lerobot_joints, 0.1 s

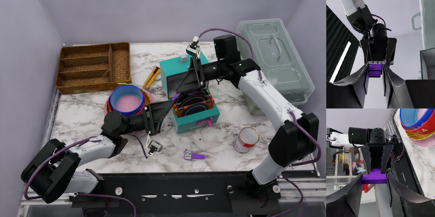R joints 22 94 86 -32 -69 30, 273 -16 310, -11 97 -22, 38 -16 -91, 37. L joints -37 76 22 72 47 100, 223 16 282, 8 -97 21, 40 -16 -90, 20. Camera -156 38 956, 48 0 -88, -1 -100 -1
{"right_j1.pos": 22.3, "right_j2.pos": 94.1, "right_j3.pos": 86.2, "right_j4.pos": -31.7, "right_j5.pos": -69.3, "right_j6.pos": 30.5, "right_grip.pos": 46, "left_j1.pos": -37.4, "left_j2.pos": 76.3, "left_j3.pos": 22.3, "left_j4.pos": 72.1, "left_j5.pos": 46.8, "left_j6.pos": 99.7, "left_grip.pos": 24}

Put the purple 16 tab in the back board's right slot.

{"right_j1.pos": 22.3, "right_j2.pos": 94.1, "right_j3.pos": 86.2, "right_j4.pos": -31.7, "right_j5.pos": -69.3, "right_j6.pos": 30.5, "right_grip.pos": 0, "left_j1.pos": -37.4, "left_j2.pos": 76.1, "left_j3.pos": 22.7, "left_j4.pos": 70.9, "left_j5.pos": 47.0, "left_j6.pos": 100.3, "left_grip.pos": 48}
